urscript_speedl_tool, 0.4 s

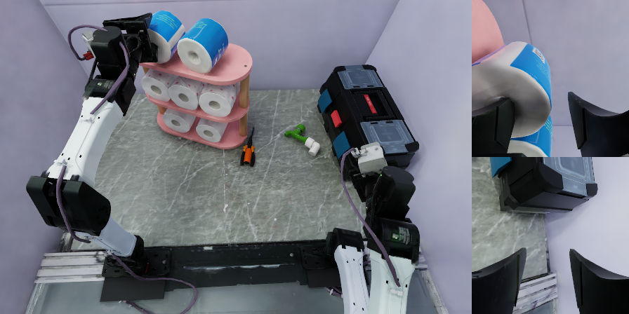R 400 630 324, 39 43 81, 79 -61 -6, 55. L -229 403 659, -4 2 100, 1 -100 2, 63. Camera 860, 0 85 53, 100 -1 0

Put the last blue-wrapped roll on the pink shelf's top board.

speedl(in_tool([0.000, 0.000, 0.000, 0.00, 0.00, 0.00]), a=5) # right
rq_move(94) # right
speedl(in_tool([0.002, -0.023, -0.025, 0.07, -0.04, 0.00]), a=5) # left
rq_move(38) # left
